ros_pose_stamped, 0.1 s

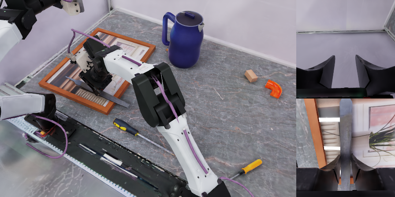R 201 237 33, 0 55 -83, 100 -1 0, 24. L 318 388 377, 100 -6 -2, -2 -1 -100, 48. Camera -205 -227 716, 54 31 -78, 50 -87 0
right_pose: {position: {x: 0.2015, y: 0.2370, z: 0.0334}, orientation: {x: -0.679, y: -0.674, z: -0.204, w: 0.205}}
right_gripper: {position: 0.0241}
left_pose: {position: {x: 0.3180, y: 0.3880, z: 0.3768}, orientation: {x: -0.492, y: 0.517, z: -0.512, w: 0.478}}
left_gripper: {position: 0.0479}

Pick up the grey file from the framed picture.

right_pose: {position: {x: 0.2015, y: 0.2355, z: 0.0673}, orientation: {x: -0.669, y: -0.673, z: -0.230, w: 0.215}}
right_gripper: {position: 0.0000}
left_pose: {position: {x: 0.3179, y: 0.3880, z: 0.3768}, orientation: {x: -0.493, y: 0.516, z: -0.512, w: 0.478}}
